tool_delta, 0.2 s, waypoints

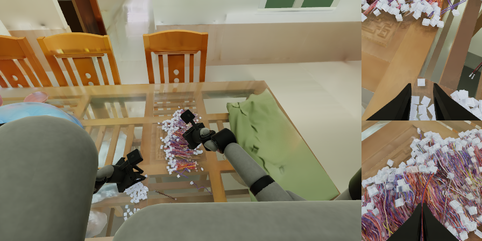R 16 607 485, -55 65 52, 69 1 72, 2. L -149 629 313, 63 71 31, 44 0 -90, 25. Base. Camera 654, 0 73 69, 100 0 0

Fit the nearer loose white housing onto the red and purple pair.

R499501500500500500498 L500500500500500500499 B500500500
